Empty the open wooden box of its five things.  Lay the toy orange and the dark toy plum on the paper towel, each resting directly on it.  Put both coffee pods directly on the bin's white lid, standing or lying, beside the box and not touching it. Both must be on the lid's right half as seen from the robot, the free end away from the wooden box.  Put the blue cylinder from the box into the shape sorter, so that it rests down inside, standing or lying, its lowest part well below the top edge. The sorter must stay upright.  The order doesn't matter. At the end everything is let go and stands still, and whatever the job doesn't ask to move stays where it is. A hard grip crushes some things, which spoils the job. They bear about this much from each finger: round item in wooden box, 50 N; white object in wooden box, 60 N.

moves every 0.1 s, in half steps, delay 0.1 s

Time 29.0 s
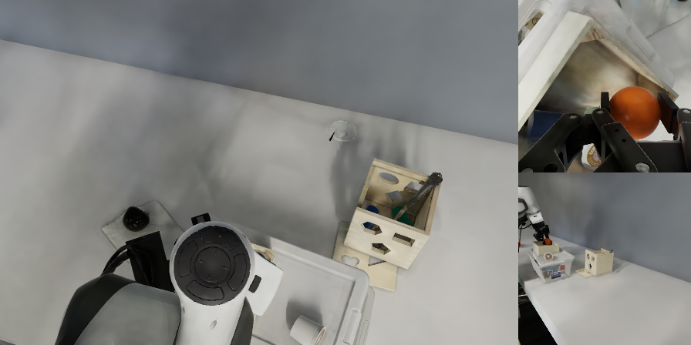C556 R478671319489591539469460586049e480582181

R412402525478508490490
R407478549474508488490
R409538567470508488490
R419586579468508490490
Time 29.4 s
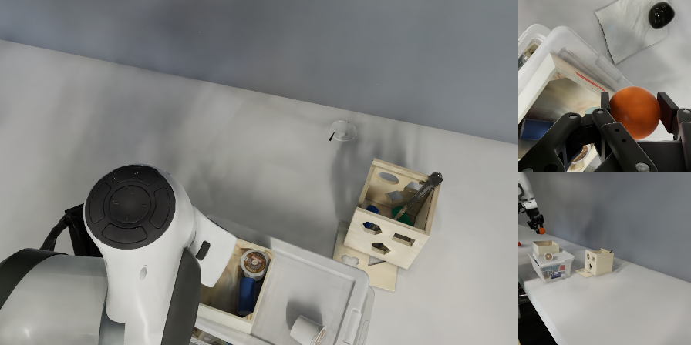C556 R462664322493595530467469589049e477581187

R427610585468506492490
R433620589470506494490
R437624591474506494490
R439628587474506496490
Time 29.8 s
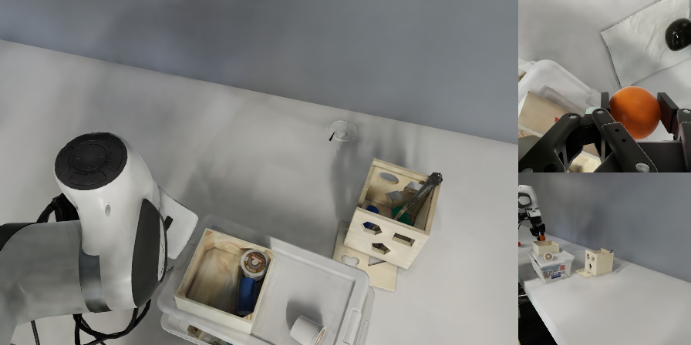C556 R453683330498599516467485593049e479577211

R441630585476506496490
R447628577478506498490
R453626571480506500490
R465602559484508502490
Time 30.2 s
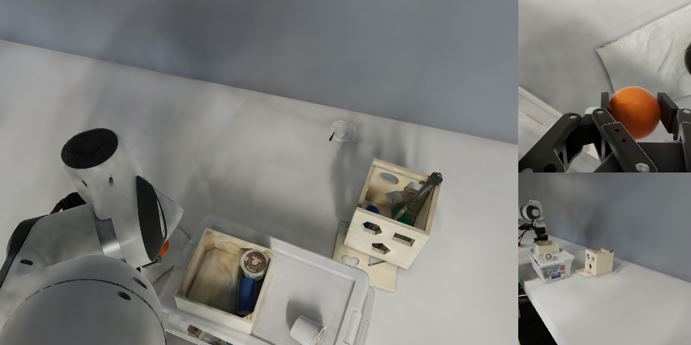C556 R447704336501600503466497594049e485579236

R475578550490508502490
R483554542496506502490
R491538536500506500490
R494516532504506498490
